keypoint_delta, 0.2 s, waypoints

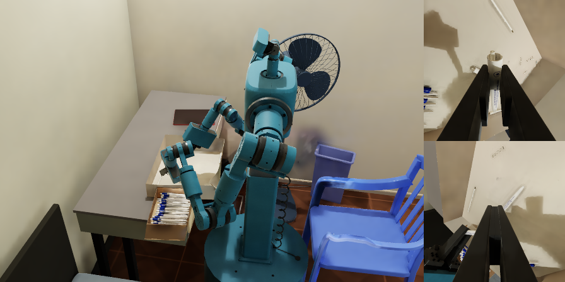R -115 1172 1601, -50 85 -15, 81 52 26, 0. L -186 1205 1497, -6 81 58, -44 -55 71, 9. Camera 1290, 0 56 83, 100 0 0

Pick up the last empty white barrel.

R507485518541522500540515509 L521504534506528461508511476
